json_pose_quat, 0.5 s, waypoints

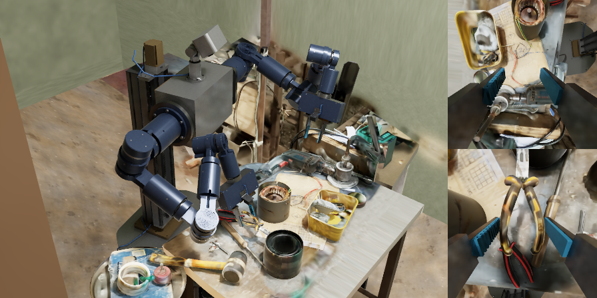R 393 -214 70, 35 -4 -94, -26 -96 -6, 61. L 497 138 240, -6 -34 -94, -99 17 0, 51. Base. Head 5 58. Camera 946 -1456 1295, -38 73 -56, 89 46 0
{"right": {"position": [0.393, -0.214, 0.070], "rotation": [0.005, -0.975, 0.134, -0.177], "gripper": 0.061}, "left": {"position": [0.497, 0.138, 0.240], "rotation": [0.135, 0.635, -0.752, 0.114], "gripper": 0.051}, "base": [0.000, 0.000, 0.000], "head": [0.086, 1.012]}

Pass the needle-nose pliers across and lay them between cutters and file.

{"right": {"position": [0.396, -0.212, 0.048], "gripper": 0.019}, "left": {"rotation": [0.135, 0.634, -0.753, 0.114]}, "head": [0.083, 1.009]}
